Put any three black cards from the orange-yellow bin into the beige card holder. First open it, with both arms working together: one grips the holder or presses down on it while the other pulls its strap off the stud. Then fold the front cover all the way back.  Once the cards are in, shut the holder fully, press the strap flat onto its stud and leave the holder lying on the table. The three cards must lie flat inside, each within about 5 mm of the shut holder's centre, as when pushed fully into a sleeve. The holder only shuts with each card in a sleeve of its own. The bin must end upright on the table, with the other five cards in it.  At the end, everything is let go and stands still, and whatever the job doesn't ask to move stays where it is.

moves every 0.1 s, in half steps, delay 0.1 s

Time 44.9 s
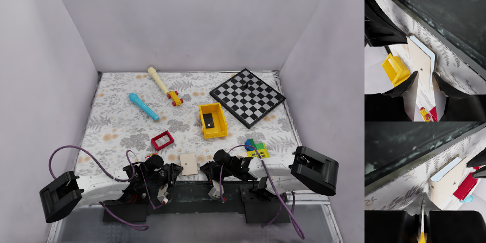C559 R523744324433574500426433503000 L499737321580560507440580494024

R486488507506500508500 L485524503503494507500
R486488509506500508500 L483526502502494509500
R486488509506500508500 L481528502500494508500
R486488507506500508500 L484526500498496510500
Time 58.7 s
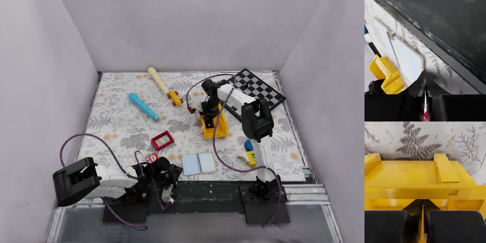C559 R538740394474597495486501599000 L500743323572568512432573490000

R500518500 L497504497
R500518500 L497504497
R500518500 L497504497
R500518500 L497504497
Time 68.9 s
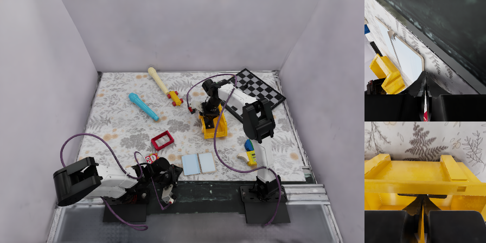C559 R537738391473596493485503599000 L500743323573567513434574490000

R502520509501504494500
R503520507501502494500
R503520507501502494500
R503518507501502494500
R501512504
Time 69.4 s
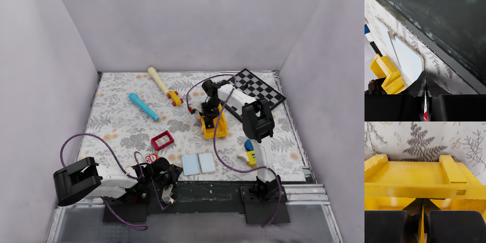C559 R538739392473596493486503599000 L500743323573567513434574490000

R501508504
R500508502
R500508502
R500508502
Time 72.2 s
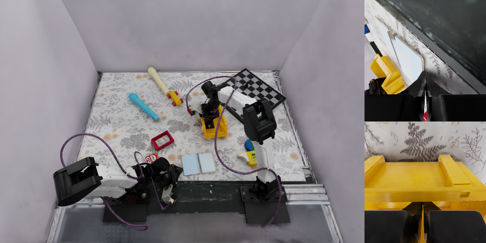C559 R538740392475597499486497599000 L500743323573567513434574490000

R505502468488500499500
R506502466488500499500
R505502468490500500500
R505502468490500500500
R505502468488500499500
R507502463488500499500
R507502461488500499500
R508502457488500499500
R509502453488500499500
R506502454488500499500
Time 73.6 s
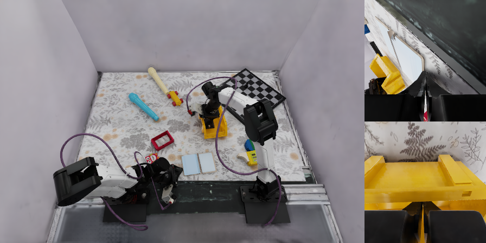C559 R538740392474597501486495599000 L500743323573567513434574490000

R506502456486500499500
R506502456484500498500
R506502456484500498500
R506502456484500498500
R506502456484500498500
R506502456484500498500
R506502456484500498500
R506502456484500498500
R500500500500500500500
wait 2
R501500494
R501500494
R501500494
R501500494
R501500494
R501500496
R501500494
R501500494
R501500496
R501500494
R501500494
R502500490496500499500
R503500486494500499500
R504498482490500500500
R505498479488500499500
R504498474486500499500
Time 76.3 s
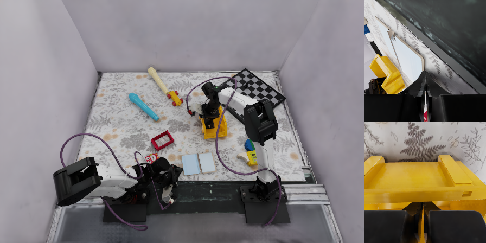C559 R538740392474597502486495599000 L500743323573567513434574490000

R505498468486500499500
R506496466484500498500
R504496464484500500500
R504496464484500500500
R504496464484500500500
R506496464484500500500
R506496464484500500500
R506496464484500500500
R504496464484500500500
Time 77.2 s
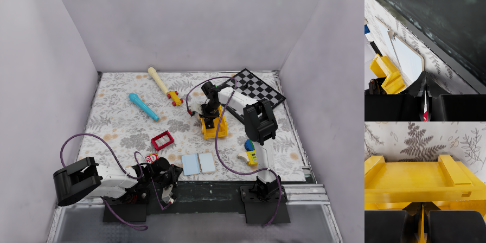C559 R538740392475597501486496599000 L500743323573567513434574490000

R504496466485500501500
R502496472487502501500
R503496478490502500500
R502496482492502500500
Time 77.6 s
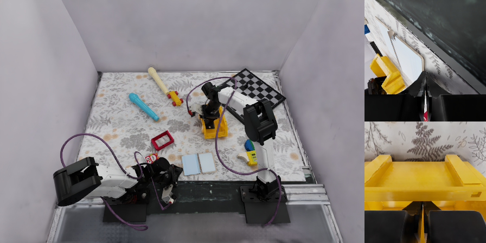C559 R538740390475597497486500599000 L500743323573567513434574490000

R501496488
R499496496
hold
R497498503
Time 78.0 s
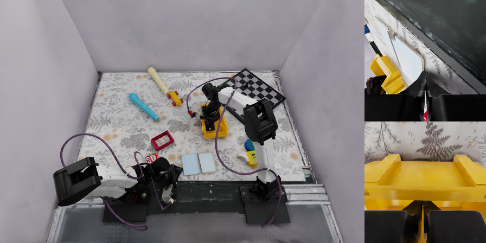C559 R539740387475597493486504599000 L500743323573567513434574490000

R497498505
R499498506
R497498505
R497498505
R497498505
R499498506
R499498506
R496486507505498503500
R496476507507498504500
R496464509511498505500
R495454511513498507500
R495454511513498507500
R495456511513498505500
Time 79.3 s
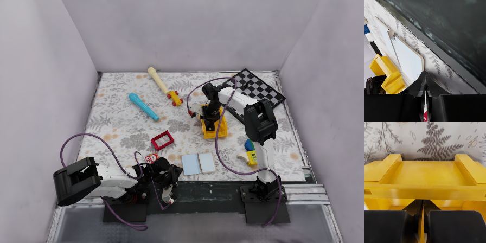C559 R539739387475597493487504599000 L500743323573567513434574490000

R495462511511498505500
R496466509509498504500
R498468510509498504500
R496468509509498504500
R498470510509498504500
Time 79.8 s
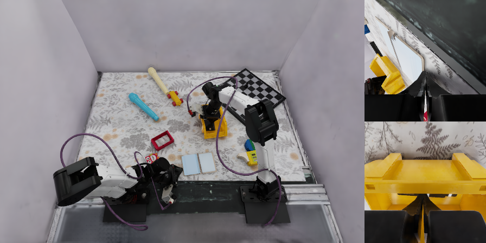C559 R538737387474597495487502599000 L500743323573567513434574490000

R498476508507500504500
R499488506
hold
R502506502
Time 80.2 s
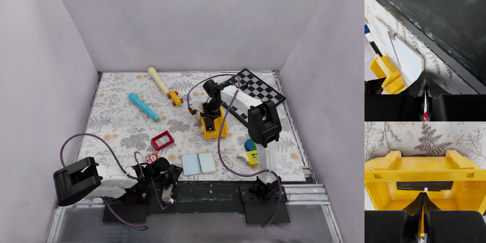C559 R538733388473596498487498599000 L500743323573567513434574490000

R502506502
R502506502
R502506502
R500506502
R500506500
R502506500
R502506498
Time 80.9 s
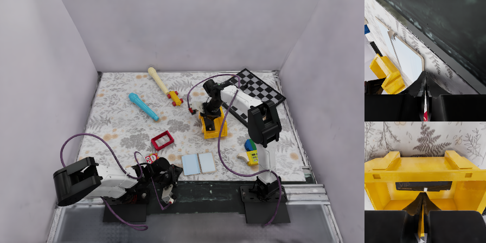C559 R538733388472596499487498599000 L500743323573567513434574490000

R502506498
R505502497498500502523
R507498495494500507523
R508494494493498511540
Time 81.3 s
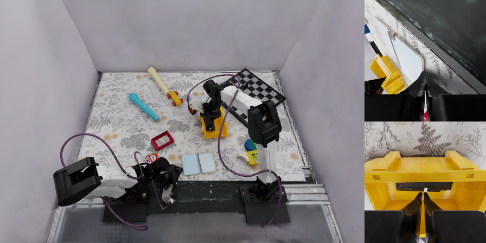C559 R538734388472596498487498599012 L500743323573567513434574490000

R506490491491498512525
R510486490491498512540
R509484488491498514526
R508480483491498514540
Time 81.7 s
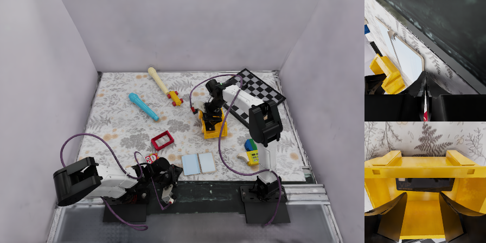C559 R539734388467594496486500599060 L500743323573567513434574490000

R508478481491498514525
R506478483493498511517
R503478486496498509500
R498478489499498506500
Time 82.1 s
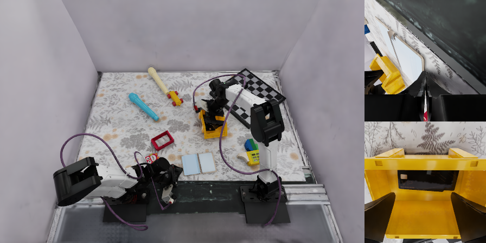C559 R540734387463592493486502599092 L500743323573567513434574490000

R498480489
R500482490
R502482490
R502482492
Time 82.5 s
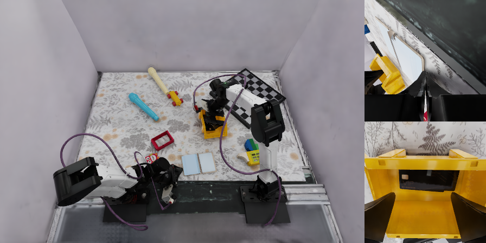C559 R540733387461592492486503599092 L500743323573567513434574490000

R501488494
R500496498
hold
hold
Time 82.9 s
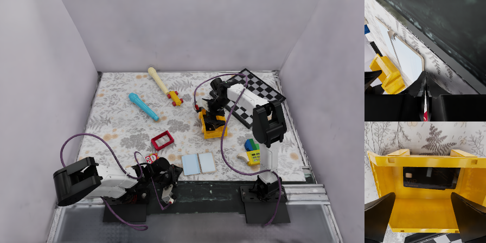C559 R540731386460591492485502599092 L500743323573567513434574490000

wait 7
R500514502501504494500
R498524502501508488500
R498532502502510482500
R502532502502510482500
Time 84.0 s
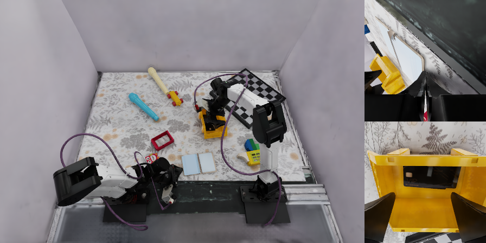C559 R540731386461592492487503599092 L500743323573567513434574490000

R500536500502508482500
R500540498500508482500
R504544499500510482500
R503548497499510479500
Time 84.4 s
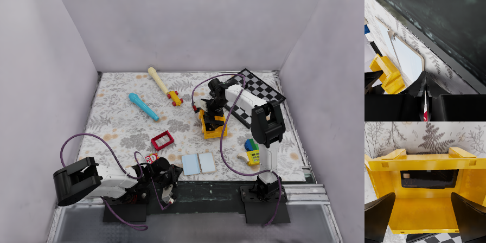C559 R540732387466594495489501599092 L500743323573567513434574490000

R503548497501510480500
R503542497500508484500
R503534497501506486500
R505528497500506490500
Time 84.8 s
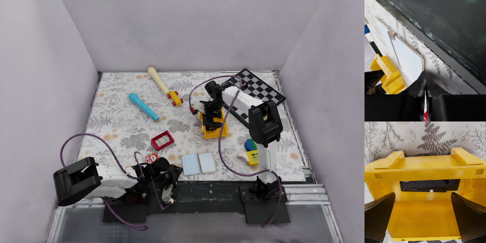C559 R539735386471595496492502600092 L500743323573567513434574490000

R505526497498504489500
R503526495498504491500
R503524495498504491500
R503522497499502494500
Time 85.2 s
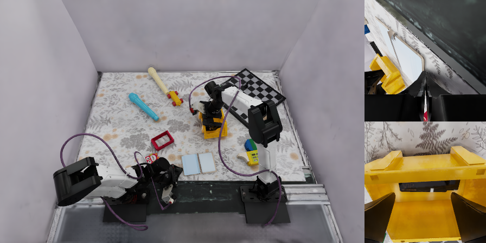C559 R540736386472596497494501600092 L500743323573567513434574490000

R503514497
R502506500
hold
hold
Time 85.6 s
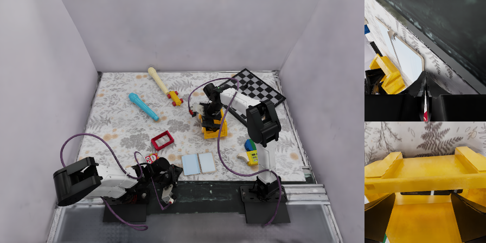C559 R540738386475597497494502600092 L500743323573567513434574490000

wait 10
R498502500
R498502502
R498504502
R495506503
R495504503
R495502503
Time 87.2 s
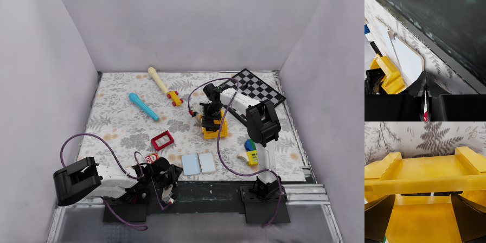C559 R540739386475597496494502600092 L500743323573567513434574490000

R495500503
R495498503
R495498503
R495498503
R495498503
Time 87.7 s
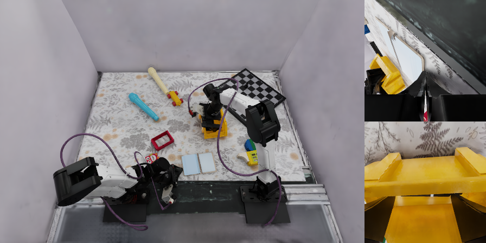C559 R540740386475597497494502600092 L500743323573567513434574490000

R498498502
R498498502
R497500503
R499500504
R499500504
R499498504
R497498503
R497498503
R499498504
R499498504
hold
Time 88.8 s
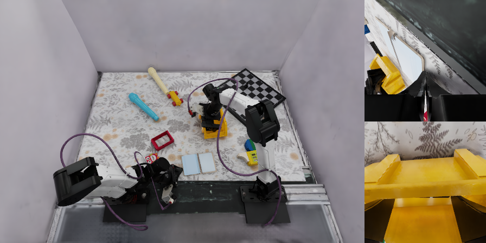C559 R539740386475597497494502600092 L500743323573567513434574490000

hold
hold
R500500502
R500502500
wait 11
R502504498
hold
R502504498
R502502498
R502502498
R500502498
R501502496
hold
R502504498
R502504498
hold
hold
hold
hold
hold
hold
hold
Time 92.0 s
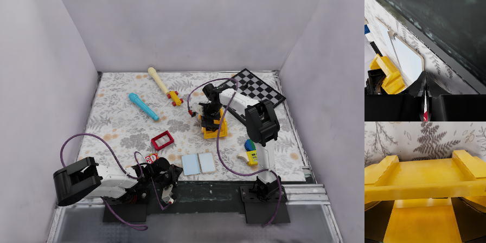C559 R539740387474597497494501600092 L500743323573567513434574490000

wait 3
R500502498498502500495
R500502498498502500495
R500502498498502500495
R501502496498500500495
R501502496498500498495
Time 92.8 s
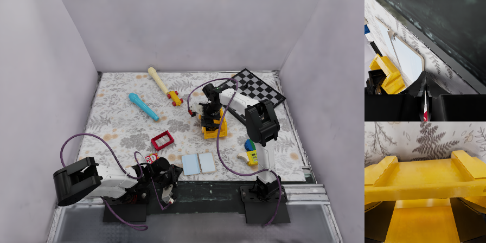C559 R539740387474597498494501600086 L500743323573567513434574490000

R501502496
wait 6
R500496502
R500492502502500500500
R499488504
R499482506503502503500
R499464504
R500448502502500500500
R500430500
R497414503
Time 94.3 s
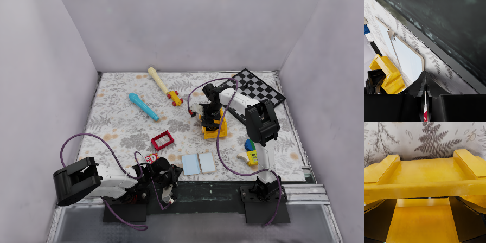C559 R539739386475597496494503600085 L500743323573567513434574490000

R497410505505500503500
R497406505505500503500
R497420505507500504500
R497436505507500504500
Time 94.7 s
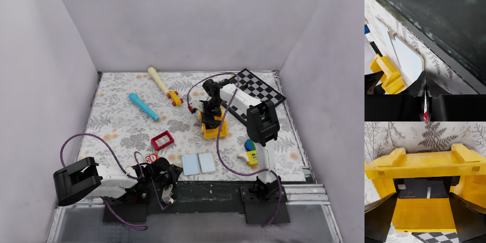C559 R539731386476597494494505600085 L500743323573567513434574490000

R497452503507500504500
R496456507509500504500
R493456513511500507500
R493456515513500507500
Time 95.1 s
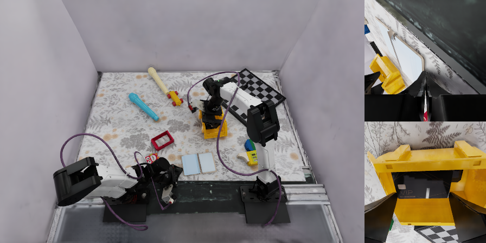C559 R540730385477597492495507600085 L500743323573567513434574490000

R493458515513500507500
R493464511511500505500
R496472507509500504500
R497484505505500503500
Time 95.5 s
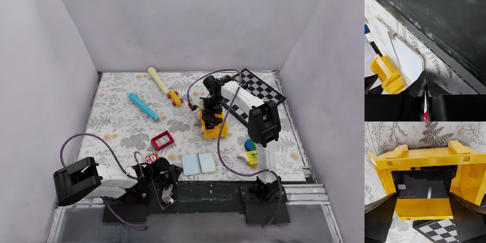C559 R539726386475597496494503600085 L500743323573567513434574490000

hold
R500506498
R500508498
R502508498
R502508498
R500508498
R500508498
R500508498
R500508498
R500508498
R507482471498498500493
R511458443498498500493
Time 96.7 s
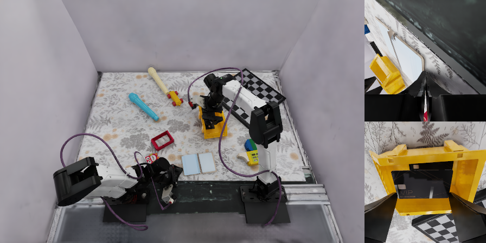C559 R539724387474597498494501600085 L500743323573567513434574490000

R517456416498494500493
R516454401500492500490
R514466403502490500490
R512486404500490500490
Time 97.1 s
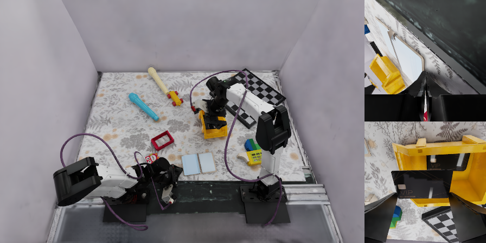C559 R542719376475597496492502600084 L500743323573567513434574490000

R511500406500490500490
R507504413500492502490
R496510421503494503490
R486516425505498505490
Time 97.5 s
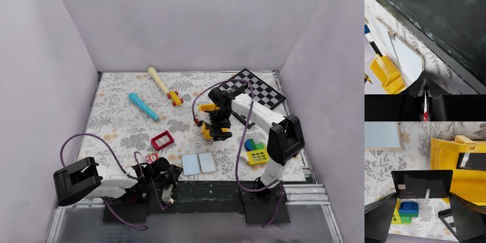C559 R545719360477597491487506599084 L500743323573567513434574490000

R482522426505500505490
R478528427505502503490
R475528431507504504490
R474532433507504504490
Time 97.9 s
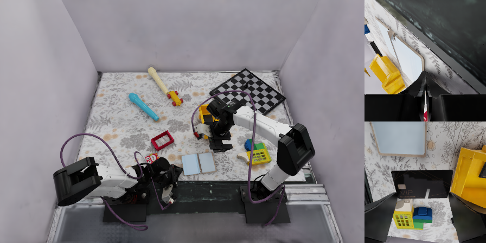C559 R543722347477597490485507599084 L500743323573567513434574490000

R476538443507506504490
R477538458507506504490
R478538472509506504490
R481528483509506504490
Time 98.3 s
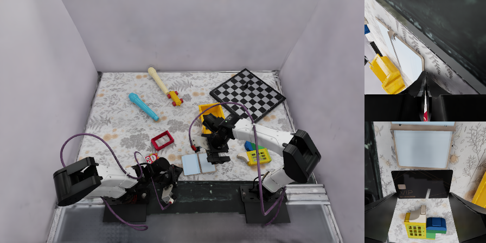C559 R540728336477597489484507599084 L500743323573567513434574490000

R482526496509506504490
R483522504509504504490
R484524507509504504490
R488528506508502502490
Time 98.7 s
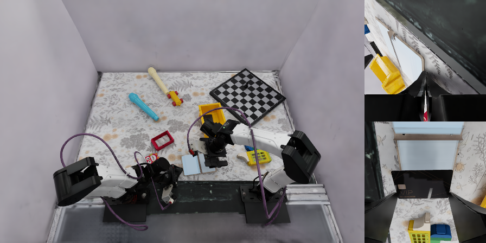C559 R538731333476597491486506599084 L500743323573567513434574490000

R491528504
R491530504
R491530504
R493530503
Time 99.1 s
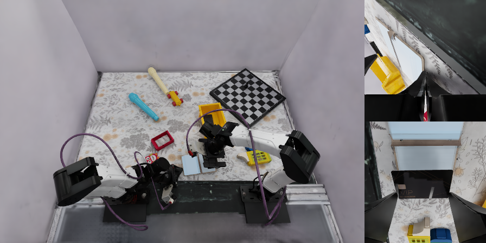C559 R537734333475597493487504599084 L500743323573567513434574490000

R495524503
R497518503
R500514502
R502514502
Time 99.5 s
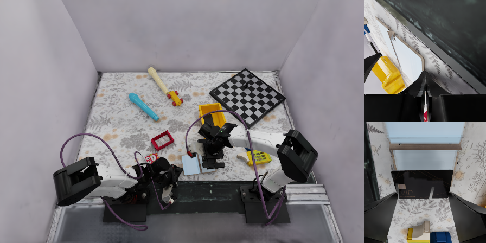C559 R536735334475597493487504599084 L500743323573567513434574490000

R502512500
R502508502
hold
hold
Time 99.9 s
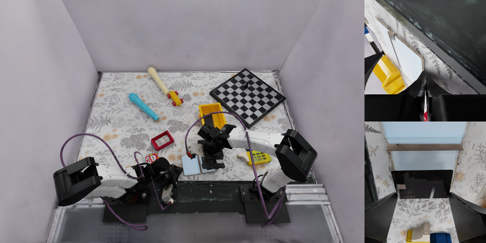C559 R536737334476597494487503599084 L500743323573567513434574490000

hold
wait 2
R491504496
R481506496498502498490
R475508494
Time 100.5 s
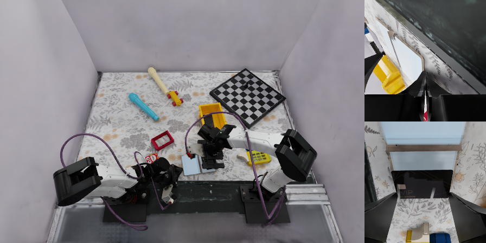C559 R536738334476597494487503599084 L500743323573567513434574490000

R471506500500504500490
R468496507503506503490
R465492510505506505490
R466488513505504505490
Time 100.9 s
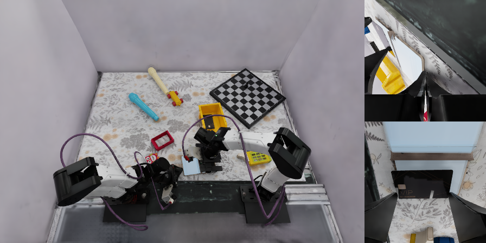C559 R534741331480598492488505599084 L500743323573567513434574490000

R466490513505504505490
R468492513505502505490
R473490512505502507490
R476488513505502507490
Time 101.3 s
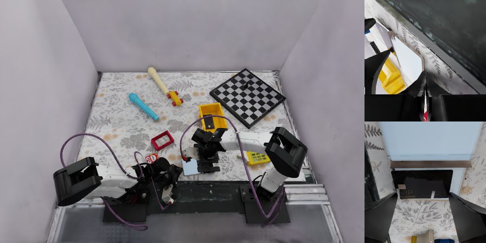C559 R532742331480598493489505599084 L500743323573567513434574490000

R476488513505500507490
R479488512503500507490
R481488510503500505490
R481486510503500505490
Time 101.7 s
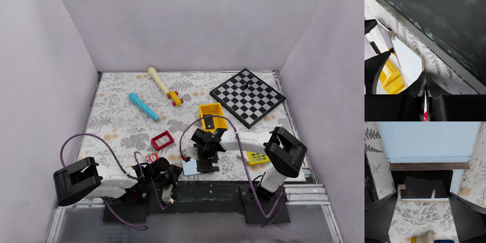C559 R532742331479598494489504599084 L500743323573567513434574490000

R483488511
R488492506
R496496501
hold
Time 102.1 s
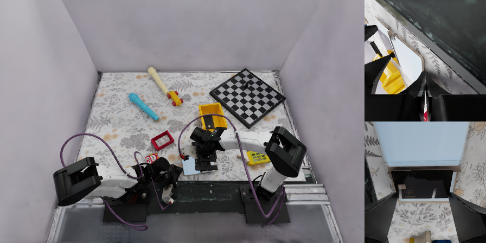C559 R529740333477597495489503599084 L500743323573567513434574490000

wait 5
R502502500
R500504500
R500506500
R500506502
R498506502
R497506503
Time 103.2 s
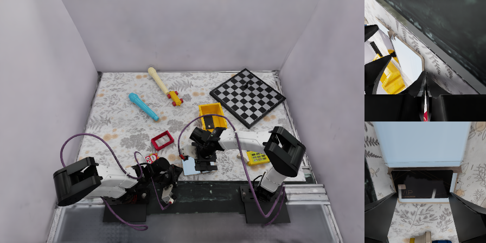C559 R529741333478597495489503599084 L500743323573567513434574491000

R497506503
R495504503
R495502503
R497502503
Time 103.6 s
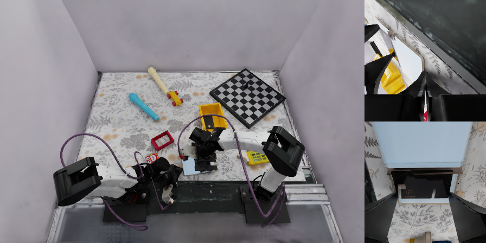C559 R529741333478597494489503599084 L500743323573567513434574491000

R497502503
hold
hold
hold
hold
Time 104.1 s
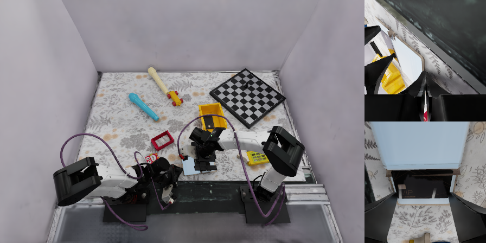C559 R529741333477597495489503599084 L500743323573567513434574490000

R502502498
R502502498
R504502499
R504502499
R502502498
R502502498
R502502498
R502502498
R502502498
R502504498
R502504498
R502504498
R502502498
R502502498
R502502498
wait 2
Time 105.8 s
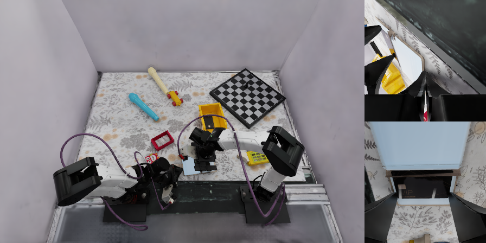C559 R529742333477597495489503599084 L500743323573567513434574491000

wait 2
R498500500
R496500499502498502490
R494500501
R492500500503498503490
R492498500
R494498499
